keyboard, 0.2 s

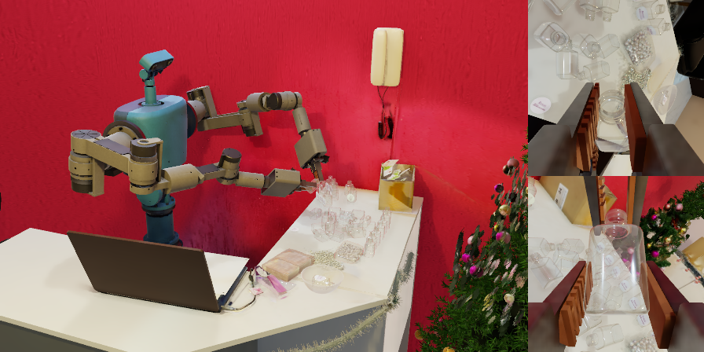R 153 662 1713, 94 21 27, 34 -63 -70, 27. L 184 645 1744, 25 78 -58, 33 -63 -70, 13. Camera 821, 0 34 94, 100 0 0

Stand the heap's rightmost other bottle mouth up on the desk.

R> z13 L> x3
